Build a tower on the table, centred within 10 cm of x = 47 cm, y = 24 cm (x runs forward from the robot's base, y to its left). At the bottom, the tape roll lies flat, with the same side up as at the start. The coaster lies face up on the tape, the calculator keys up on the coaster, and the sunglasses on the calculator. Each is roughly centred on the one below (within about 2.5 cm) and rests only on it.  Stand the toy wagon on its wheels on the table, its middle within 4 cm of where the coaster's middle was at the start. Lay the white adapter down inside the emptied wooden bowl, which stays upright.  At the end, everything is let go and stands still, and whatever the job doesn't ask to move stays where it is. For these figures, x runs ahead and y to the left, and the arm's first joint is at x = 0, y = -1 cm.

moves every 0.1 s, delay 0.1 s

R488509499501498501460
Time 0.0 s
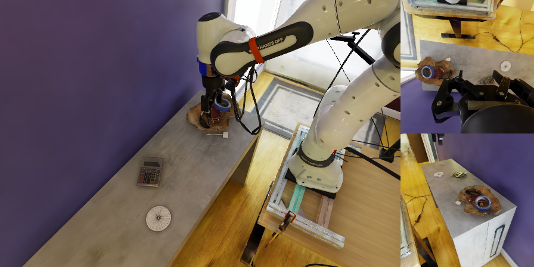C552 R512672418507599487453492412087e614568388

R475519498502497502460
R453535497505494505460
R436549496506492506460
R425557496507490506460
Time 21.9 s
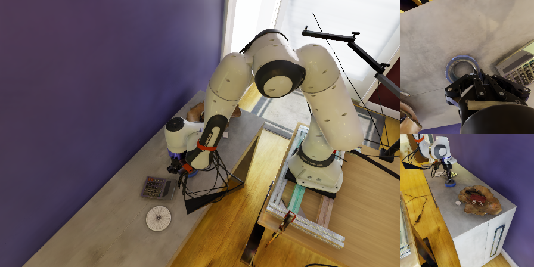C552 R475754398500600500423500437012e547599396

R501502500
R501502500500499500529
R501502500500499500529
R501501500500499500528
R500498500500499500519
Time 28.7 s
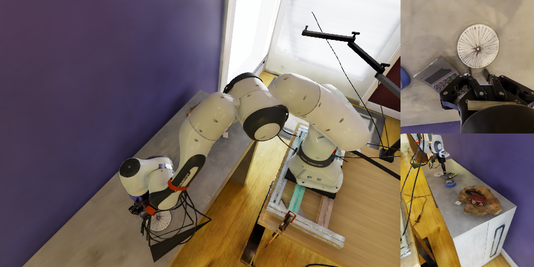C552 R442756355500600501430500429040e536622378

R502498501
R502499501
R502499500
R502498500
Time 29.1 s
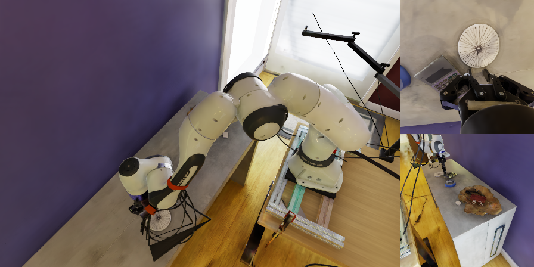C552 R442756356500600500430501429040e536622378

R502498500
R502499500
R502499500
R504498498
R507498495
R512498491
R517498487
R521498485
R524498482
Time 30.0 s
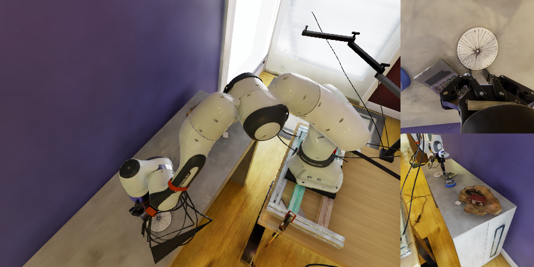C552 R443756354501600500431500428040e536621378

R525498482
R525499482500502502500
R524499483500503502500
R524499483500503502500
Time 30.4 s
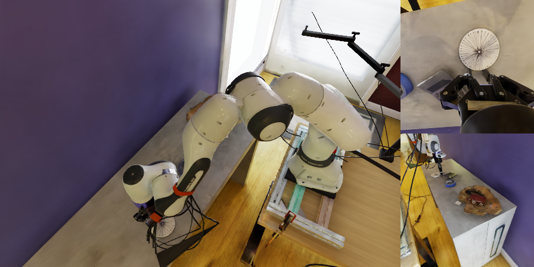C552 R448756348502600500432502427040e537619375

R524499483500503502500
R524499483500503503500
R524499483500503503500
R524499483500503503500
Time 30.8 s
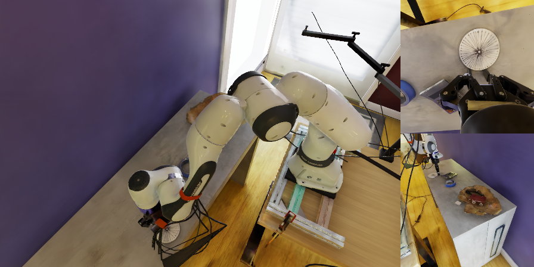C552 R453756343502600500432502427040e539616373

R523499485500503502500
R521499487500503502500
R518499489500503502500
R513499493500503502500
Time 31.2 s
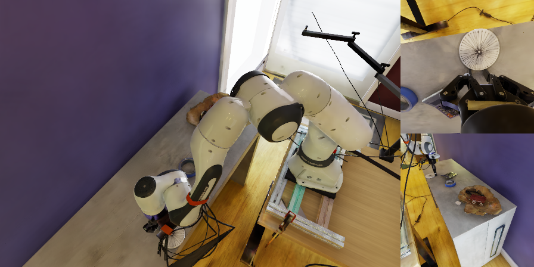C552 R459756338502600500432502427040e541614371

R512499494500503503500
R511499495500503503500
R511500494500503503500
R512499494500503502500
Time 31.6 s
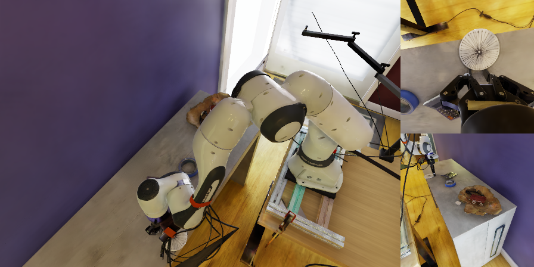C552 R461756336502600500432502427040e542613370

R512499494500503502500
R510500495500503502500
R508500497500503503500
R506500499500503503500
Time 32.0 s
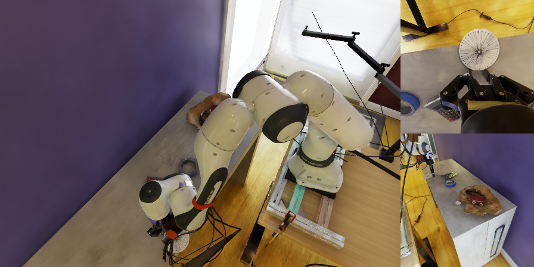C552 R463756334502600500432502427040e542612369

R505500500500503503500
R504500500500503503500
R504499500500503502500
R504499501
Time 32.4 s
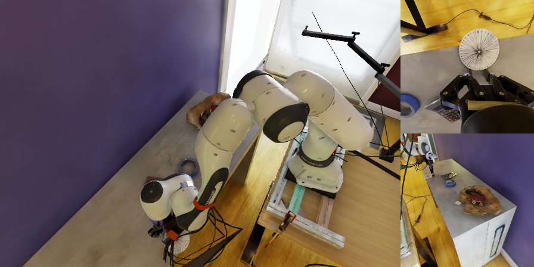C552 R464756334501600500431501428040e543612369

R503499501
R501499502
R500499502
R499499502
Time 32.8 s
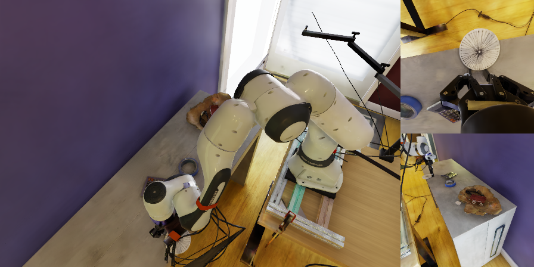C552 R465756333500600500430500429040e543611368

R498499501
R498499501
R498499500
R498499499
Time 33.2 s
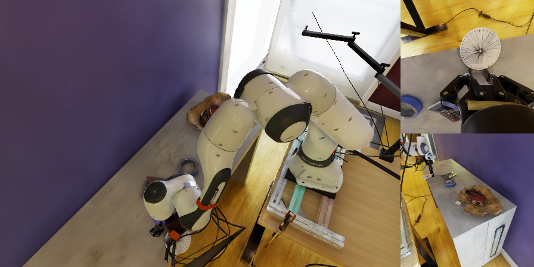C552 R465756334500600500430501429040e543611368

R498499499
R498499499
R499499499
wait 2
R498498500
R496495502
R496479502
R497463502500499500500
R503464499508490499500
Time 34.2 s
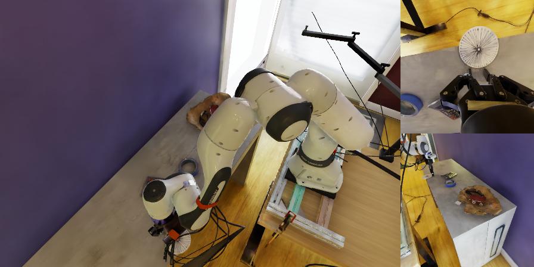C552 R463753334499600500429499429040e544609368

R511471497515481498500
R518483493521473498500
R521493488524470499500
R520498488526469499500
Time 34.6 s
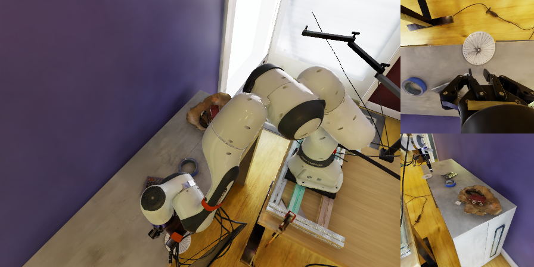C552 R465744332498599512442509419040e549605364

R517499489526469499500
R512499491526469500500
R509499491526469500500
R507500490526469500500
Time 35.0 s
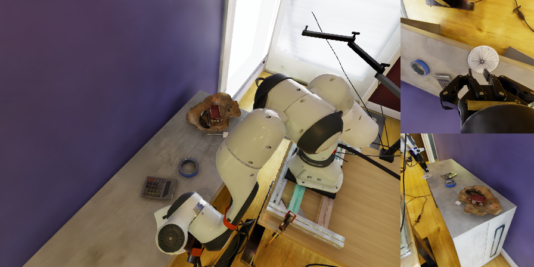C552 R473743326491594534470530410040e555604354

R506501489527468500500
R505501488527468500500
R505501487527468500500
R504501486527468500500
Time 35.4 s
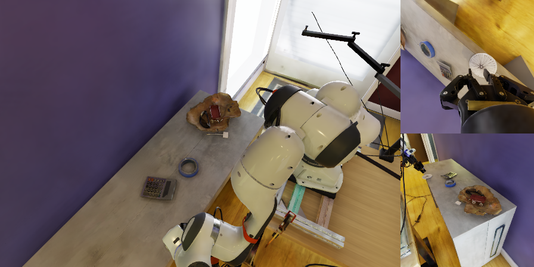C552 R478742323479585549494549413040e560606346

R504501485527468500500
R503502486527468501500
R503502486527468501500
R503504488527468501500
